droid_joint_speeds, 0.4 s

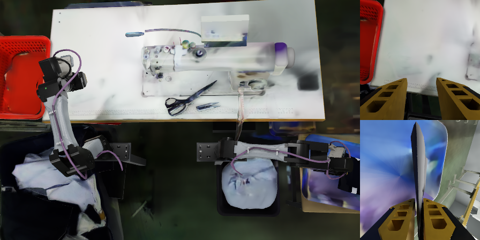R joints -96 157 84 25 3 -87, -68 -800 147, -13 -66 -74, -13 -73 67, 9. L joints 19 69 67 -61 5 8, 269 327 519, 45 7 -89, 17 -99 1, 43. Camera -122 -200 1679, 19 9 -98, 1 -100 -9

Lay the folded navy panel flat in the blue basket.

[0.01, 0.12, 0.00, 0.07, 0.00, 0.00, 1.00, 0.00, 0.00, 0.00, 0.00, 0.00, 0.00, 0.55]
